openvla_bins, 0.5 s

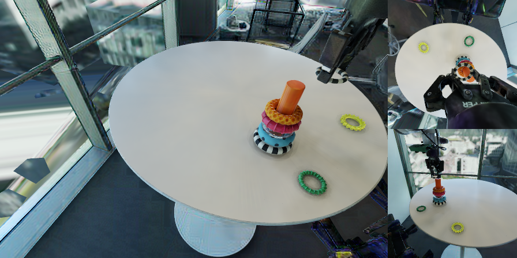R 282 -114 420, -1 68 73, -80 43 -41, 60. Camera 449, 1 -70 -72

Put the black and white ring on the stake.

105 125 134 128 128 128 135
